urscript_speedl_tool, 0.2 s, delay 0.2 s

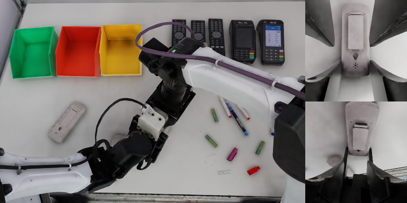R -2 628 238, -11 99 -2, 82 8 -56, 42. L -24 683 203, 49 56 67, 81 1 -59, 49. Camera 703, -3 91 42, 100 4 0

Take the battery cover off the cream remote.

speedl(in_tool([0.000, 0.006, -0.005, -0.05, -0.01, 0.01]), a=5) # right
rq_move(130) # right
speedl(in_tool([0.000, 0.000, 0.000, 0.00, 0.00, 0.00]), a=5) # left
rq_move(168) # left
